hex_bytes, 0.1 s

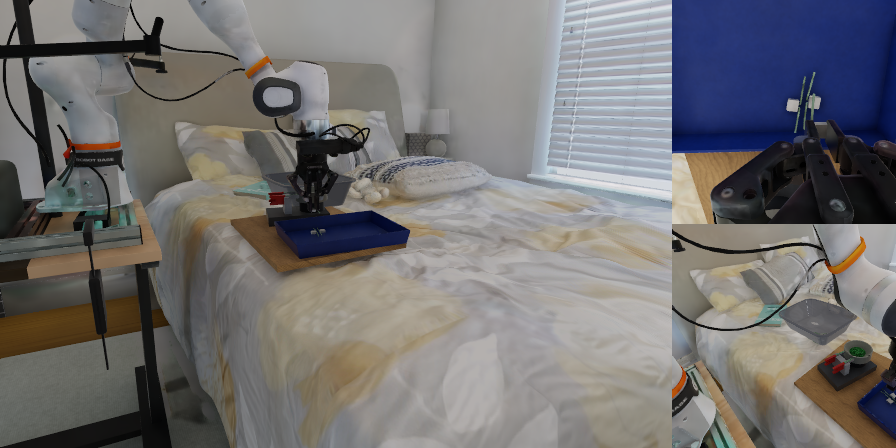R -58 241 1099, 1 100 1, -94 2 -34, 15. Camera 344, 0 25 97, 100 0 0

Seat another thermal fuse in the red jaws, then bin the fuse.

7A089D7F680680B818FFF
